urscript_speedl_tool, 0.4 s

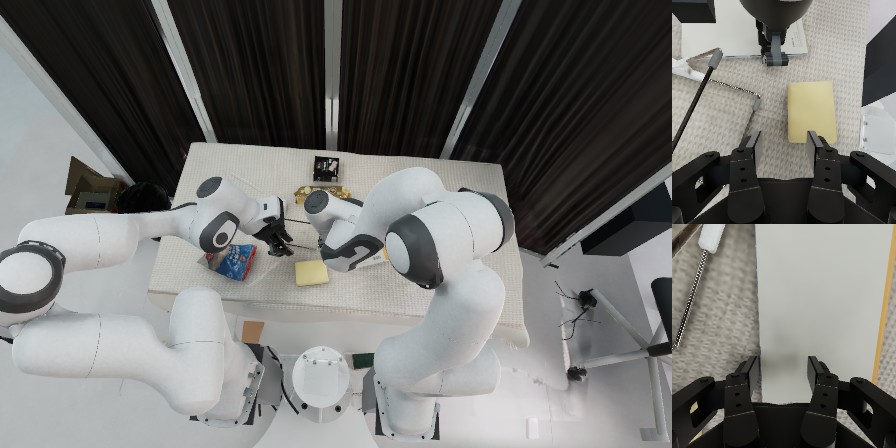R 52 1156 511, 26 96 6, 93 -27 24, 45. L -123 1071 474, 50 87 -7, 12 -15 -98, 40. Camera 1190, 2 89 45, 100 -2 0

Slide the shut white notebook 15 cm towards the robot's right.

speedl(in_tool([0.002, -0.012, 0.001, 0.02, 0.00, 0.00]), a=5) # right
rq_move(120) # right
speedl(in_tool([-0.019, -0.015, -0.031, -0.05, 0.03, -0.08]), a=5) # left
rq_move(135) # left
